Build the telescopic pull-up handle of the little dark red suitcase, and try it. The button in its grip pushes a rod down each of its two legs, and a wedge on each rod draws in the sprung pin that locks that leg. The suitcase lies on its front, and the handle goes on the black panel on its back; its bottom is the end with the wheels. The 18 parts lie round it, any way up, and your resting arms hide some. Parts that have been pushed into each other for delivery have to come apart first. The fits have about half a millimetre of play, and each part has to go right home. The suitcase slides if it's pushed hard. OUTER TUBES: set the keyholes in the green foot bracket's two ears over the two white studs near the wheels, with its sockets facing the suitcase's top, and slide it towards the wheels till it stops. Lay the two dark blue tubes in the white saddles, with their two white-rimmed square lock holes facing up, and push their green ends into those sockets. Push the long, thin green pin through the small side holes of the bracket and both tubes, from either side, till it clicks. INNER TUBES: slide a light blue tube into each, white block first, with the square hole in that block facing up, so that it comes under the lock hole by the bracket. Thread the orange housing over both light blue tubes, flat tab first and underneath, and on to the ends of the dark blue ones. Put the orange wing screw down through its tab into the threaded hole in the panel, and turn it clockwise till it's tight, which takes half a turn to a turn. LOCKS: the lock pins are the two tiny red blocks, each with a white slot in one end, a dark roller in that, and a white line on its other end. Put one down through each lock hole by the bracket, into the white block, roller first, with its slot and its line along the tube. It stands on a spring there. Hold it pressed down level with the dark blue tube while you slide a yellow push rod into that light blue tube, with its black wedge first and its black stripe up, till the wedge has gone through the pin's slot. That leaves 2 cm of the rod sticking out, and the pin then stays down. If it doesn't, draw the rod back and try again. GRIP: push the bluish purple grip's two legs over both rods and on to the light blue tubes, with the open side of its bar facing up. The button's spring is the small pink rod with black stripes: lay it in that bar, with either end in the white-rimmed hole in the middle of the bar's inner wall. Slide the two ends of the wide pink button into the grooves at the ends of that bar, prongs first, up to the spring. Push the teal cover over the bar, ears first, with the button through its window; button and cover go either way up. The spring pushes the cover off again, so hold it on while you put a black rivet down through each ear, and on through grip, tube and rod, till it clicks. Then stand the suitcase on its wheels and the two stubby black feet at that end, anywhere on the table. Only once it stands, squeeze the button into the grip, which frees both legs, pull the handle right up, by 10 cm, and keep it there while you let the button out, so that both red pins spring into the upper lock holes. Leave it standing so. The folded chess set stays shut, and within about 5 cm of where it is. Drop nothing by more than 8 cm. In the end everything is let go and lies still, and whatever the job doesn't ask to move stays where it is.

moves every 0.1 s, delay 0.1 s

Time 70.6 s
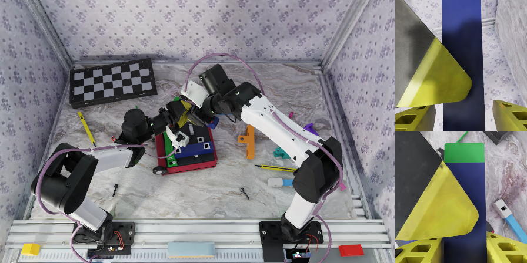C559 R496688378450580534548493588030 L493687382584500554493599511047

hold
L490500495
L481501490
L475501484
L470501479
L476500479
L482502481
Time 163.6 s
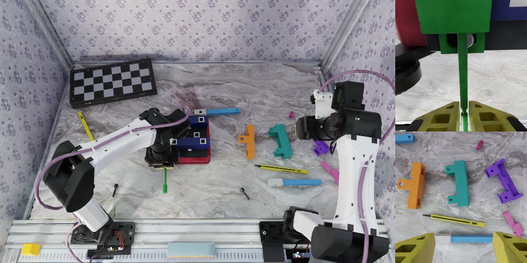C559 R582679357499588547600500503050 L472719343500600495600500505005

L499500494
L500499494
L500499495
L501499496
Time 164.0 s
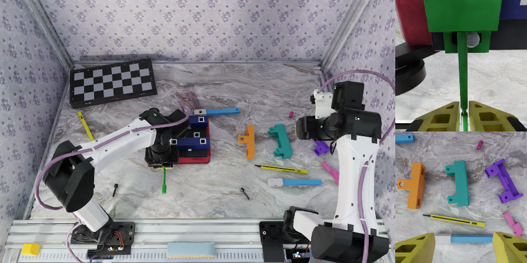C559 R582679357499588547600500503050 L472719343499600495600501505005

L501499497
L502499497
L502499498
L502499498
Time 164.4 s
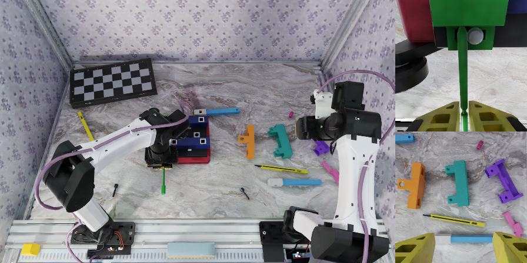C559 R582679357499588547600500503050 L471719343498600494600502505005

L503499499
L502499499
L502499499
hold
L501499502
L500499505
L500499507500501499496
L500499509
L500499511500502498496
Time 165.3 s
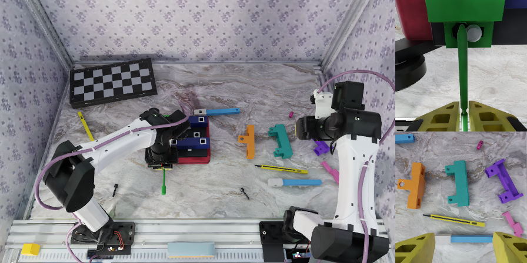C559 R582679357499588547600500503050 L472719342499600493600502505005

L500499513
L501499512
L503499510
L504499509
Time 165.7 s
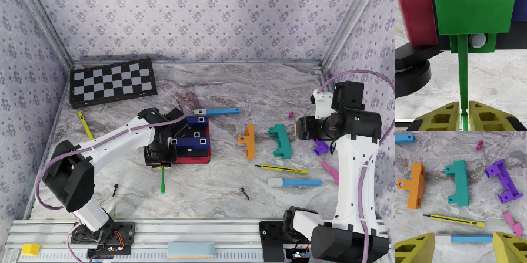C559 R582679357499588547600500503050 L471719343500600493600501504005

L503499509
L503499508
L503500508
L503501508
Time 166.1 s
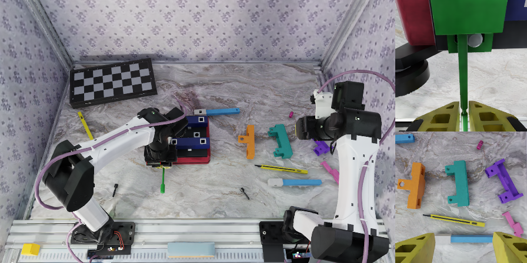C559 R582679357499588547600500503050 L471718344500600493600500504005

L501502506
L502502506
L502502506
L502502506
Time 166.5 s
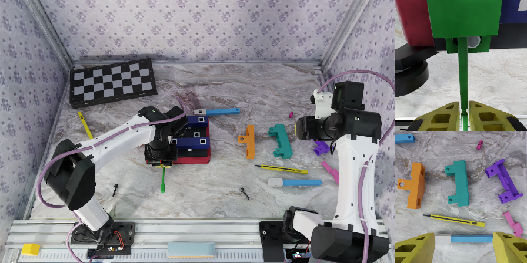C559 R582679357499588547600500503050 L471718344500600491600500503005

L502502506
L501502505
L501502504
L501502504
L501502504
L501502504
L501502504
L501502504
L501502504
L501502504
L501502504
L501502504
L501503505
L501504506
L502503506
L503501505
L501501505
L499501506
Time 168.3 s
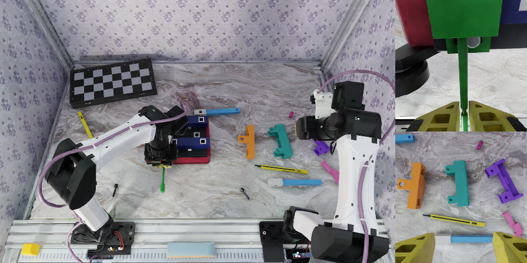C559 R582679357499588547600500503050 L471718344500600490600501503005

L500502505
L502502505
L501502505
L501502505
L501502505
L501502505
L501502505
L501502505
L501502505
L501502505
L501502505
L501502505
L501502505
L501502505
L501502505
L501503506
L500504507502499500496
L501503506
L502501506
L500501506
L498501507
L499502506
L501502506
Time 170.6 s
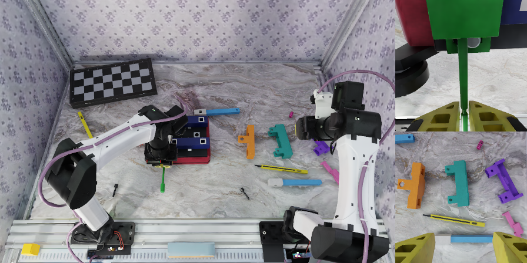C559 R582679357499588547600500503050 L471718344500599490600500503005

L501502506
L501502506
L501502506
L500502506
L500502506
L500502506
L501502506
L501502506
L500502506
L500502506
L500502506
L500502506
L501502506
L501502498
L501503491
L500503488503499501496
L500503486
L498500493
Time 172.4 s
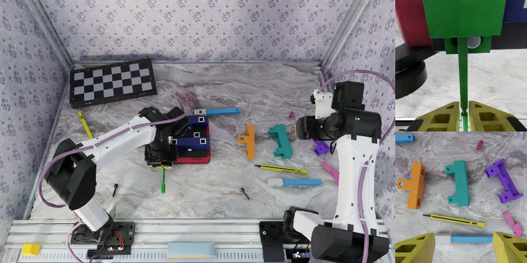C559 R582679357499588547600500503050 L471719343500600491600500503005

L497496498
L498495497
L499495496
L499495496
L499495496
L499495496
L499495496
L499495496
L499496496
L499496497
L499496497
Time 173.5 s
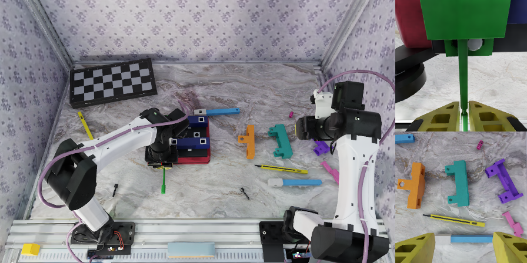C559 R582679357499588547600500503050 L471720343499600492600501504005

L499497498
L499499498
L499501498
L498502497
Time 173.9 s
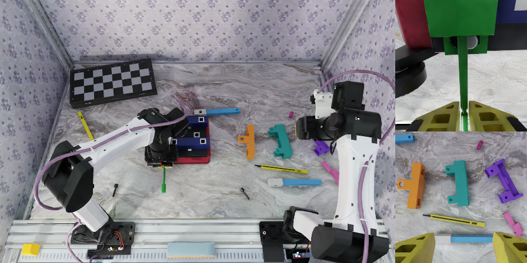C559 R582679357499588547600500503050 L472718344501600495600499504005

L498502497
L498502497
L498502497
L498502497
L498502497
L498502497
R487506504499492500526 L497501491
R475513508498483499526 L497501486500500500496
R457522514496471498514 L497500487
